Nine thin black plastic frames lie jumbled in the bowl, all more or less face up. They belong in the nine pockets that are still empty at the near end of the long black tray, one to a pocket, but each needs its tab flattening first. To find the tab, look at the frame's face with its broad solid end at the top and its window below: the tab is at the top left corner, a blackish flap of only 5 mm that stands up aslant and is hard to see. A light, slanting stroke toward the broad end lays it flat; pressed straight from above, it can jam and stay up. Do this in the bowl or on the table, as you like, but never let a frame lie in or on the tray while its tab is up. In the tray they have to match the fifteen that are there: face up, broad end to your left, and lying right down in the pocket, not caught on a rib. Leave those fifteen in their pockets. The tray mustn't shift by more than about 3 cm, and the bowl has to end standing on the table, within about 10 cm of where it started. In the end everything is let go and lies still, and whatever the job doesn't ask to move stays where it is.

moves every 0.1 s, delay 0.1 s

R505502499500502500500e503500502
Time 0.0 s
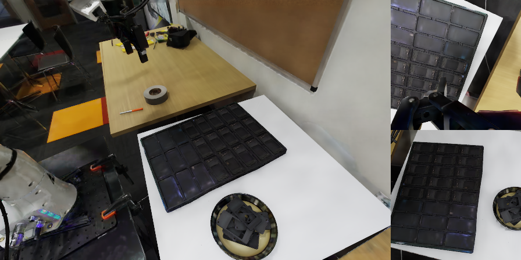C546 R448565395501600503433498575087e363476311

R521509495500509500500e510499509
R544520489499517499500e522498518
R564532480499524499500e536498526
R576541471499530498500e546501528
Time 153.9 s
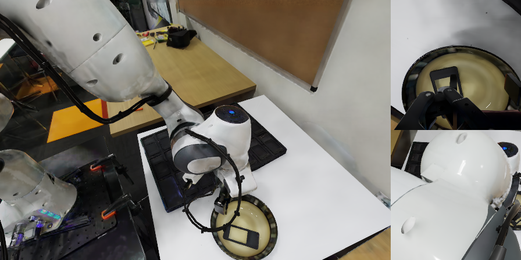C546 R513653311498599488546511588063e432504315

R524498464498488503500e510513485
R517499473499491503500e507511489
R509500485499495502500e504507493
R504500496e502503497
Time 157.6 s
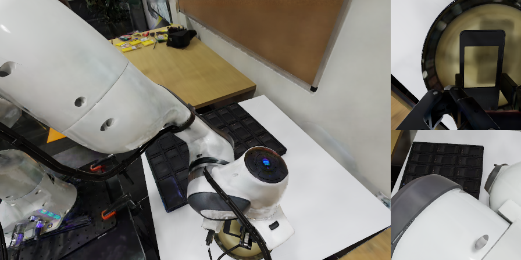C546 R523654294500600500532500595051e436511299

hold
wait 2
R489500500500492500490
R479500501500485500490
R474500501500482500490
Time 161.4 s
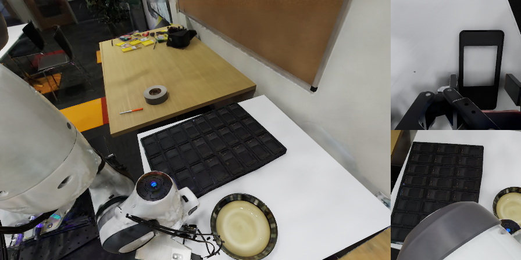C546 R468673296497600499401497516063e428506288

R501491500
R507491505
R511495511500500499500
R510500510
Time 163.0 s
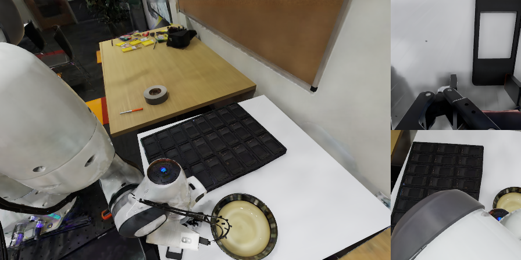C546 R474673304499600500401499516063e431508293

R501503501
R501503501
R501503501
R501503501
R501503501
R501503501
R501503501
R501498501
R501494501
R497493495
R491495488
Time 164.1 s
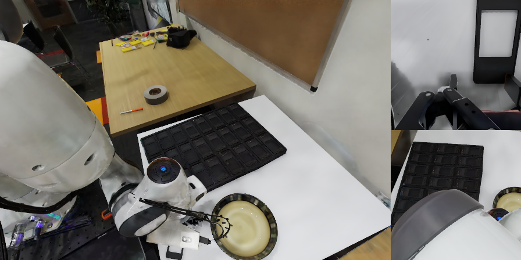C546 R475672304500600500401500516063e431507292

R488498485
R490498485
R491500487
R491502487500501499500
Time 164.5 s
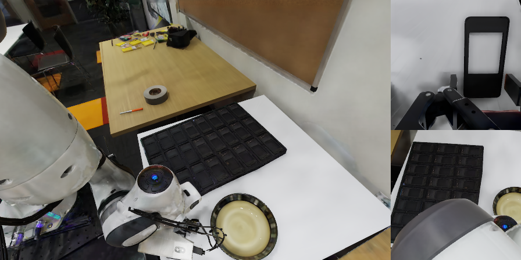C546 R470671297499600500401499516063e429506290

R495505494
R499507499
R502507502
R502505500
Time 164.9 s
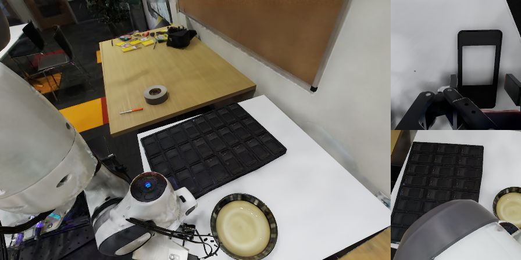C546 R468673296500600500401500517063e429507289

R500503500500500500472
R500501500500499500472
R501501501500499500474
R501501500500500500483
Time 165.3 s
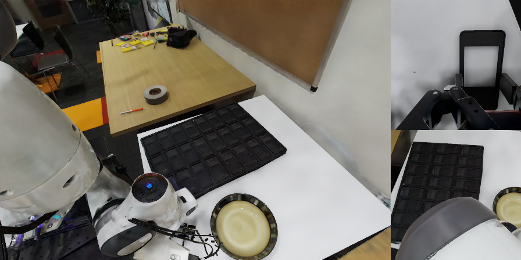C546 R468674296500600500401500517051e430507290

R501501500500500500484
R501501500500500500484
R501490500
R501479500
R499464499500492500490
R495457500500484501490
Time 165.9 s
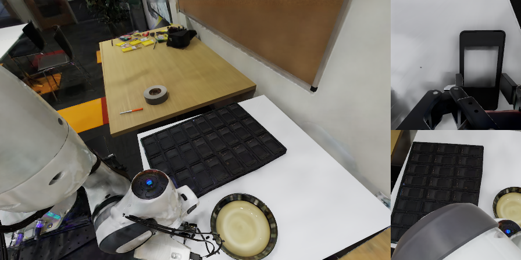C546 R470667296501600500401501512051e425503288

R495474500500490501490
R496492500
R498504504
hold
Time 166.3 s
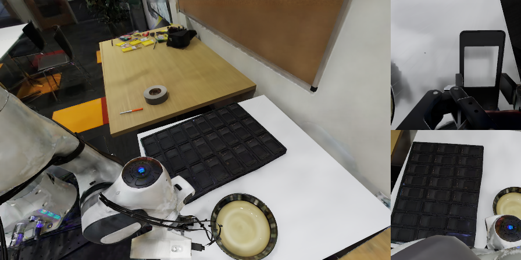C546 R469660296500600500400500503051e417497287

R500498498
hold
hold
hold
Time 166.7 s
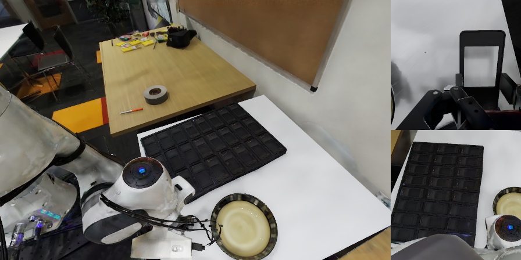C546 R469660296500600500400500503051e417497287

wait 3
R500500504501499500490e501500501
R500501514501496501490e504499509
R499501529502493501490e509498520
R498501541502490502490e512497532
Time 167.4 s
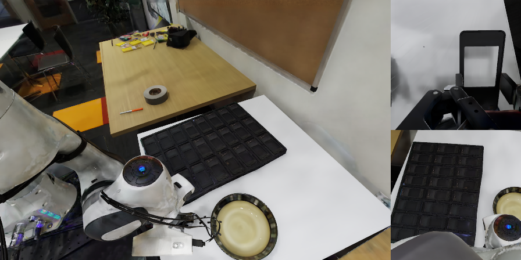C546 R468660301499600501400499497051e419496291

R495501545501488501490e511496540
R493501545501487501490e508495544
R491500545501487500490e505495546
R489499541500487500490e500495546
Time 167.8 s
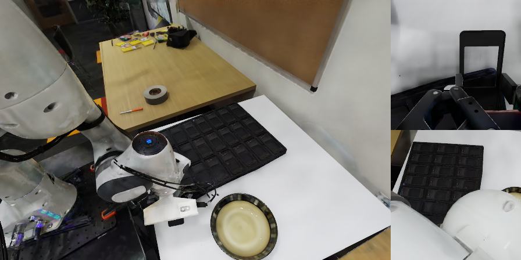C546 R466661319497600503402498480051e422495304

R488498535499487498490e496495544
R488498528498488498490e494496539
R489498521498490498490e493497532
R492498514498493499490e493497524
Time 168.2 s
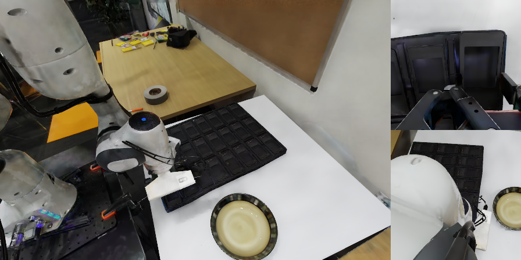C546 R460660334499600501408499460051e420493321

R496499507499496499490e496499514
R499500501e499500505
hold
hold
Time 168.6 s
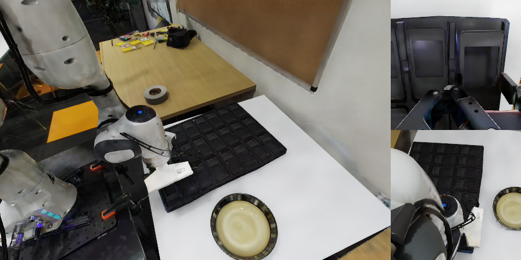C546 R460659336500600500410500457051e419493326

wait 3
R500505500
R500510500
R500513500
R502511500
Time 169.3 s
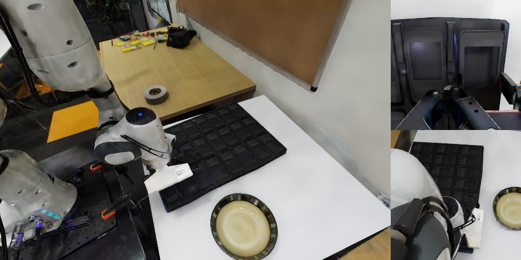C546 R459661336500600500410500457051e421494327

R502507500
R501504500
R501503500500500500514
R501502500500500500513
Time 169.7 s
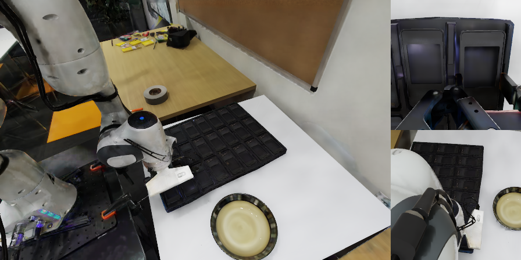C546 R459664336500600500410500457051e423496327

R501502500500500500512
R501502500500500500505
R501490500500500500523
R501479500500500500524
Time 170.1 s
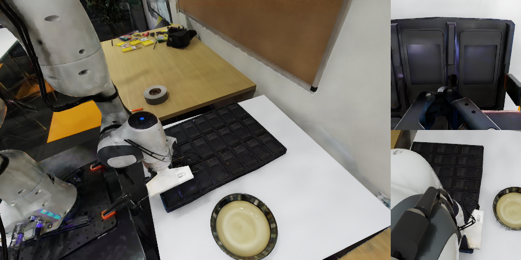C546 R460664336500600500410500457066e421494327

R499463499500500500522
R497456499500500500512
R497455499
R497456500
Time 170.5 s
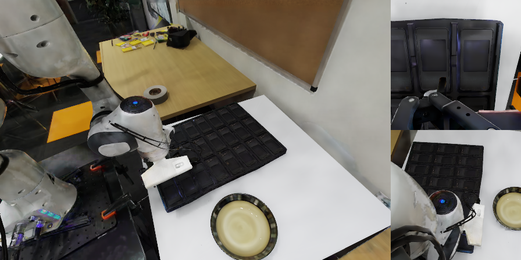C546 R460649336501600500410501457087e409486324

R498457500
R497457499
R497474499
R498493499
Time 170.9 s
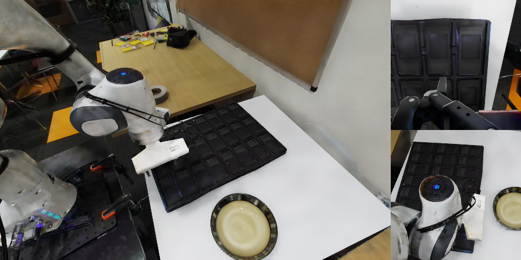C546 R460630336501600500410501457087e390478319

R499505500
R501503500
hold
hold
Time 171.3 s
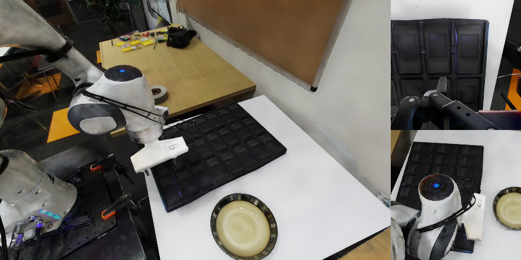C546 R460632336500600500410500457087e388478319

hold
hold
hold
hold
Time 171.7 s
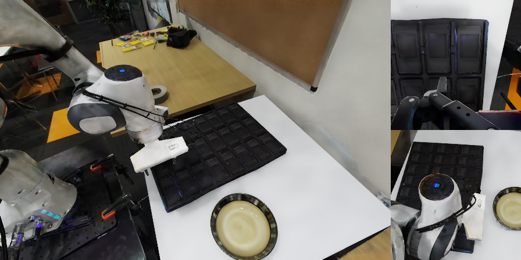C546 R460632336500600500410500457087e388478319

hold
hold
hold
hold
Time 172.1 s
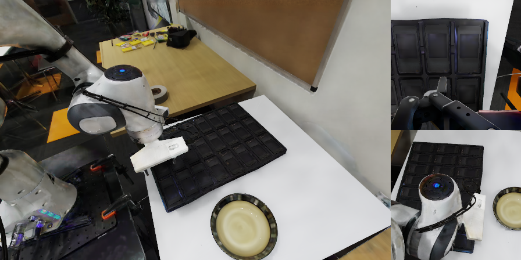C546 R460632336500600500410500457087e388478319

hold
hold
hold
hold
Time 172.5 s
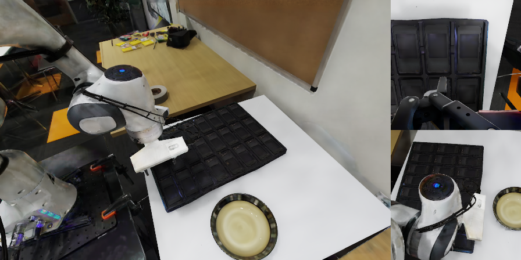C546 R460632336500600500410500457087e388478319

hold
hold
hold
hold
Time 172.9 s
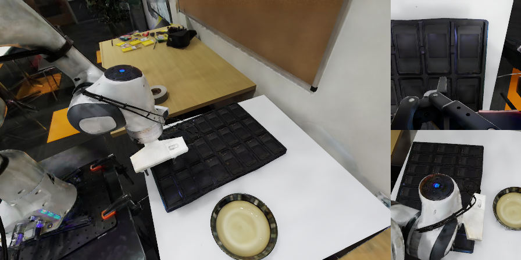C546 R460632336500600500410500457087e388478319

done
